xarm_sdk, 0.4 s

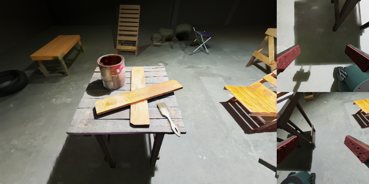R 500 -536 33, 77 12 -63, -1 -98 -19, 86. L 467 409 -307, 44 1 -90, -2 -100 -2, 86. Base. Camera 347 -2 553, 74 0 -67, 0 -100 0
right.set_servo_cartesian([500.4, -535.9, 32.7, -162.8, -49.0, -13.8])
right.set_gripper_position(850)
left.set_servo_cartesian([466.8, 409.5, -307.4, -178.9, -25.9, -1.6])
left.set_gripper_position(850)
base.move(0.0, 0.0, 0.0)

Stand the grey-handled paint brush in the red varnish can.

right.set_servo_cartesian([498.8, -503.8, 54.5, -158.8, -48.5, -13.2])
left.set_servo_cartesian([467.0, 409.5, -307.4, -178.9, -26.0, -1.6])
